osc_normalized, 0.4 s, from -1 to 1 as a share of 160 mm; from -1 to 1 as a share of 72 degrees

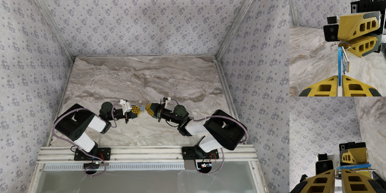R 211 -10 162, 39 92 -2, -18 6 -98, 5. L 209 35 127, 19 -98 -7, -98 -20 8, 2. Camera -177 0 947, 51 0 -86, -1 -100 -1

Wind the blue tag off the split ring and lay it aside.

[-0.002, 0.001, -0.002, -0.001, 0.006, -0.003, 1.00, 0.009, 0.006, -0.001, -0.002, 0.006, 0.004, 1.00]
